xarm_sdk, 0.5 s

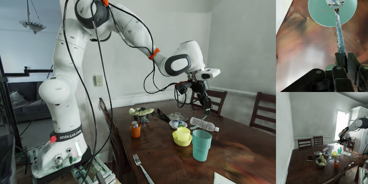R 490 -480 263, 19 -28 -94, 85 52 1, 12. Camera -115 -600 485, 70 69 -21, 70 -72 -3
arm.set_servo_cartesian([490.2, -480.0, 263.3, 179.1, 19.8, 121.0])
arm.set_gripper_position(118)

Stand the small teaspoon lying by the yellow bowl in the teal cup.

arm.set_servo_cartesian([496.3, -485.4, 263.3, 180.3, 22.3, 125.2])
arm.set_gripper_position(0)
